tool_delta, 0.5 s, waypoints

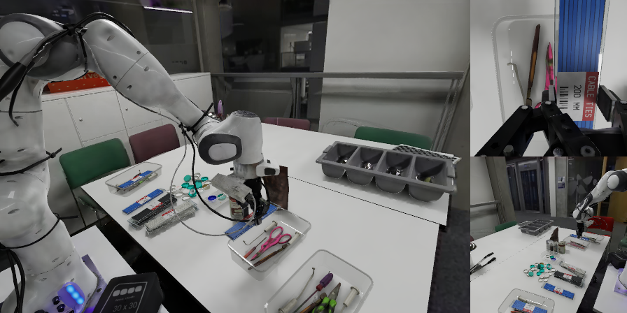R 19 489 588, 1 100 -1, -68 2 74, 48. Camera 627, -3 41 91, 100 7 0

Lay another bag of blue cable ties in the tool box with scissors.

R446470567499500501460
